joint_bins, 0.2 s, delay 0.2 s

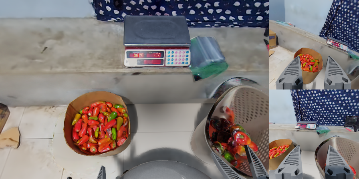R joints -128 3 8 -164 5 -18 6, 332 -251 547, 93 1 -38, 1 -100 -1, 119. L joints 125 -18 -9 -163 -17 24 -13, 336 261 542, 93 0 -36, 12 -94 31, 119. Base. Camera 342 94 1117, 45 -7 -89, -15 -99 0

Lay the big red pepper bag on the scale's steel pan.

128 128 128 128 128 128 128 253 128 128 128 128 128 128 128 253 136 128 129
